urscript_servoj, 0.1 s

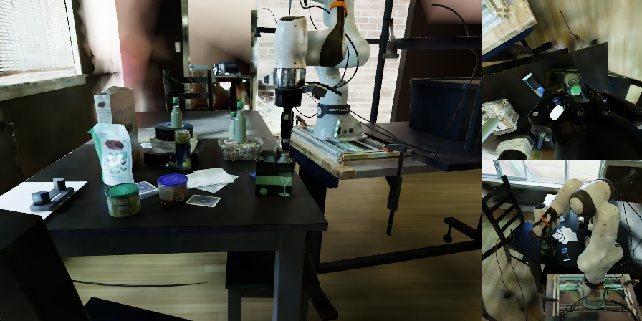R joints 25 7 20 -145 -5 151 75, 323 332 158, 0 1 -100, 41 91 0, 44. Camera 649 1162 402, -21 -93 -32, -98 22 0
servoj([0.4304, 0.1274, 0.3555, -2.5251, -0.0865, 2.6378, 1.3007])
rq_move(129)

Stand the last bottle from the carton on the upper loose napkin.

rq_move(139)
